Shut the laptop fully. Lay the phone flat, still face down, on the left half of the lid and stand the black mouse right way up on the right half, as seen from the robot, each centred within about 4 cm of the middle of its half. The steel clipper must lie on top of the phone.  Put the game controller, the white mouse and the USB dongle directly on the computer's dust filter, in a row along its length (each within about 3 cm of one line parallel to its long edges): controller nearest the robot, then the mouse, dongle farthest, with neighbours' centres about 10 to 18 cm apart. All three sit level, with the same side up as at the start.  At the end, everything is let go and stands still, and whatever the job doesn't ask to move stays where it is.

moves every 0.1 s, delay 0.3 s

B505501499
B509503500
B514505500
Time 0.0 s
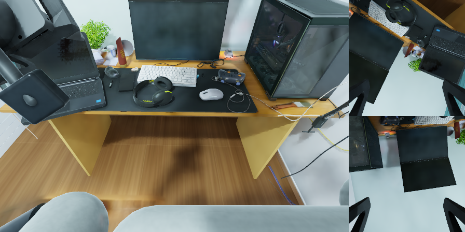C544 R577528297486536592401487490089e607579227 L454530316503564577415542469089e413559230

B517506501
B518507501
B519507501
B519507500
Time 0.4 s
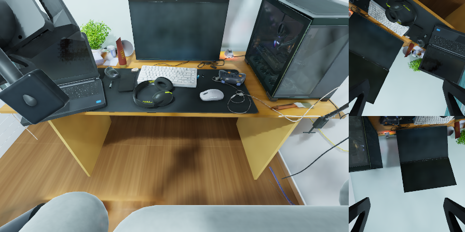C544 R578527298485536592401487490089e607578229 L455528317503564577415542468089e414558230

B519507500
B519507500
B518507501
B518507501
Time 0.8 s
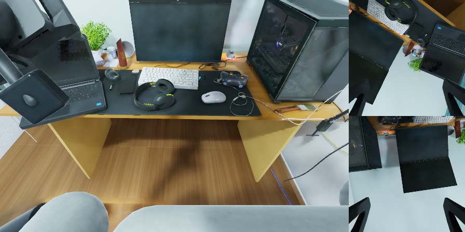C544 R573532295486536592401487490089e603582226 L450533314503564577415542469089e410563227

B518507501
B519507500
B519507501
B519507501
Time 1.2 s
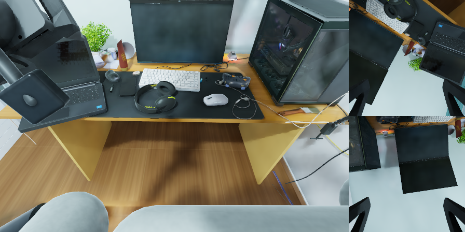C544 R577529299485536592401487490089e606579229 L454530318503564577415542468089e413560231

B519507500
B518507501
B518507501
B518507501
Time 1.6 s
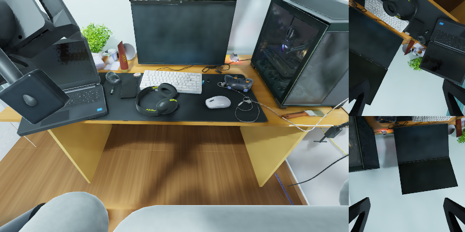C544 R577527297486536592401487491089e605578228 L454528317504564577415542469089e412558231

B519507501
B519507500
B519507501
B519507501
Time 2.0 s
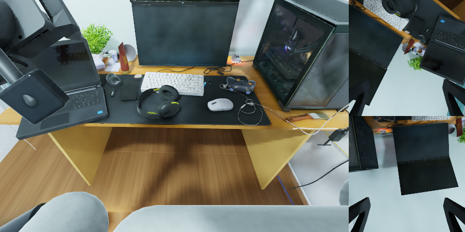C544 R576530300486536592401487490089e605581230 L453531319503564577415542469089e412561233

B519507501
B518507501
B518507500
B518507500
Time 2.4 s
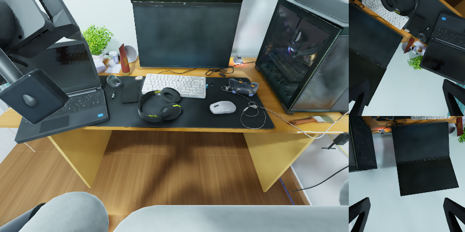C544 R576531299486536592401487490089e605582230 L453532319503564577415542469089e412562232

B519507501
B519507501
B519507501
B519508501
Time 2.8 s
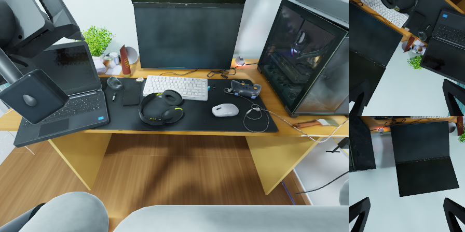C544 R577531297486536592401487490089e606581228 L454532316503564577415542469089e413562230

B518507500
B518507500
B518507501
B519507501
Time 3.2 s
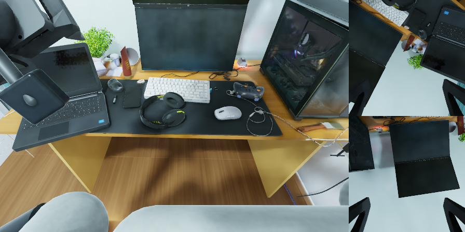C544 R576527296486536592401487490089e605578226 L453528316503564577415542469089e412558230

B519507501
B519507501
B519507501
B519507500
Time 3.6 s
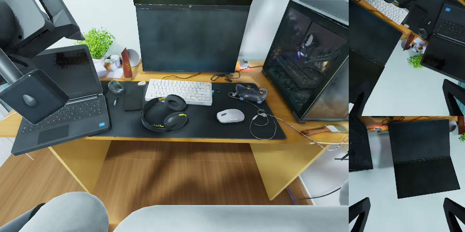C544 R575527302485536592402487489089e605577233 L452528320502564577415542468089e412558233

B518507500
B518507501
B518507501
B519507501
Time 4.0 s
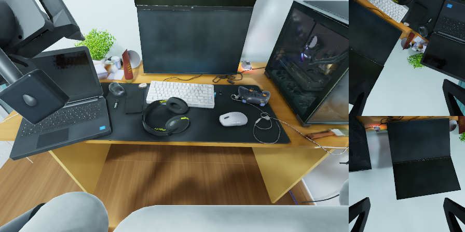C544 R582529300486536592401487490089e610579230 L459530320503564577415542469089e417560233

B519507500
B519507501
B519507501
B518507501
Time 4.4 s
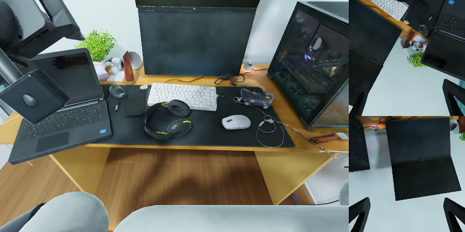C544 R575528304486536592401487490089e603578234 L452529323503564577415542469089e410559237

B518507500
B518507500
B519507501
B519507501
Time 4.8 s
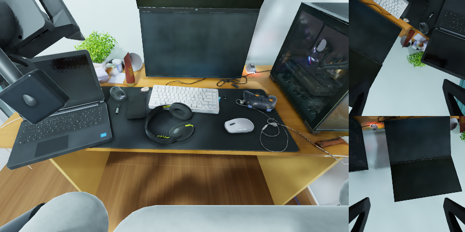C544 R580529298485536592401487489089e609579229 L457530317503564577415542468089e416560230

B519508501
B519508501
B519507501
B518507500
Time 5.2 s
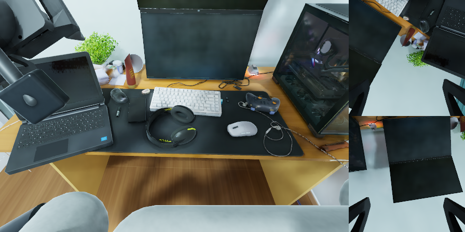C544 R576529298487536592401487491089e605579229 L454530319504564577414542470089e412560233

B518507501
B518507501
B519507501
B519507501
